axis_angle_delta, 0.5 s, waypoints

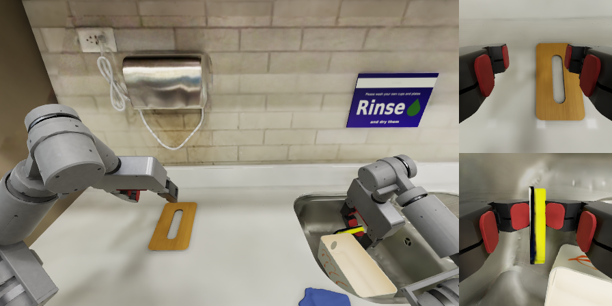R 767 -508 -123, 40 -16 -90, -91 -21 -36, 2. L 710 239 112, 64 -1 -77, -6 -100 -4, 106. Base. Camera 124 -1 556, 90 -1 -44, -2 -100 -1

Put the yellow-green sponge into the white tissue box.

right position: -2.4 4.2 8.9; rotation: -0.35 -0.26 0.90 14.5; gripper: 0.0
left position: 0.0 0.0 0.0
base: 0.0 0.0 0.0
